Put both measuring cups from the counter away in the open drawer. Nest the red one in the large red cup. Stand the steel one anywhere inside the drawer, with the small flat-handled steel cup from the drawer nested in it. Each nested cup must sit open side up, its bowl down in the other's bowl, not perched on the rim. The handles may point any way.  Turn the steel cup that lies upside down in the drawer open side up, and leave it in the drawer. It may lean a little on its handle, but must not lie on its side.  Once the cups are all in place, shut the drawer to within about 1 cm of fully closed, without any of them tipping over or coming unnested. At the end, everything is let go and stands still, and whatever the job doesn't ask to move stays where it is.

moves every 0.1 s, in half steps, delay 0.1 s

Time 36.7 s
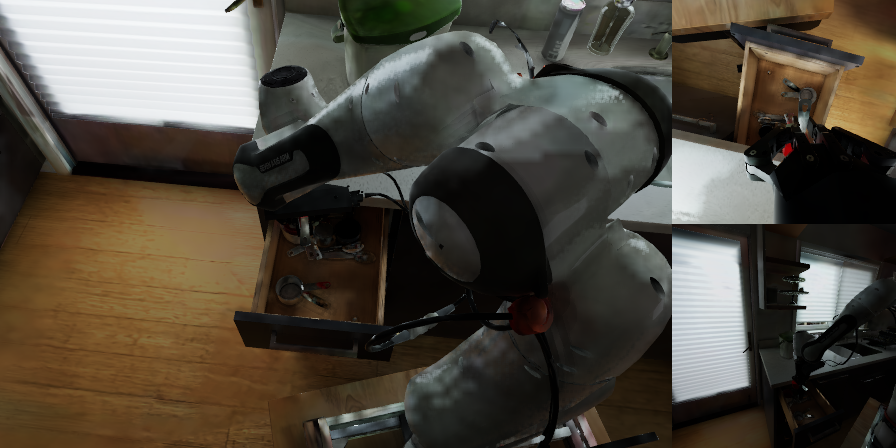C557 R488714380504599487401503487017e541577311

R477592521493486508490
R479586529495488507490
R478572551496490506490
R478558569498490505490
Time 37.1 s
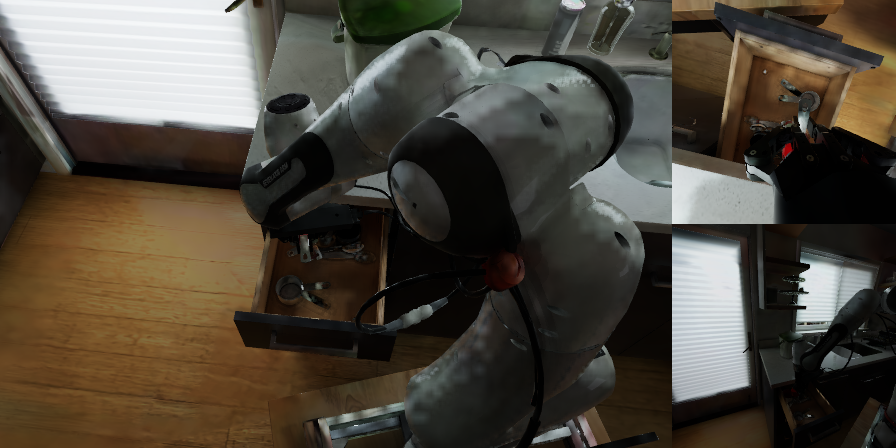C557 R488726379503599484401501484017e538581320

R476540577498492505490
R475526580498492505490
R475514575500494504490
R477506570500494504490
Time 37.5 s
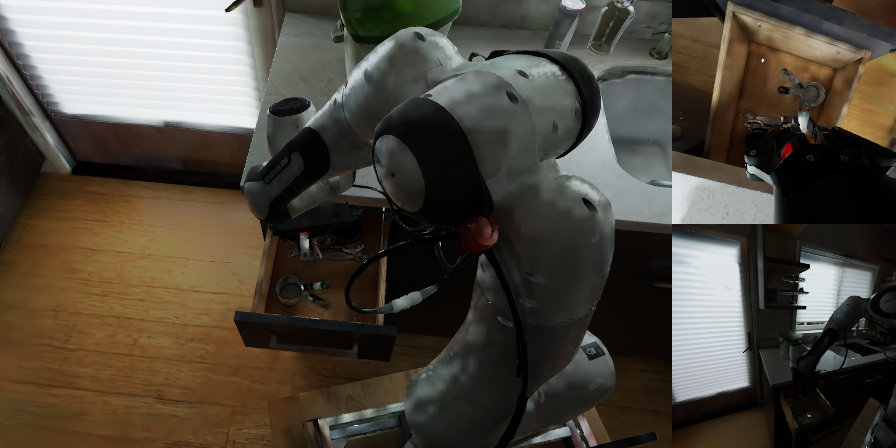C557 R487733386503599484401500483017e536585328

R481500561500494504490
R484498553499494503490
R486498547499494503490
R487498545498494501490
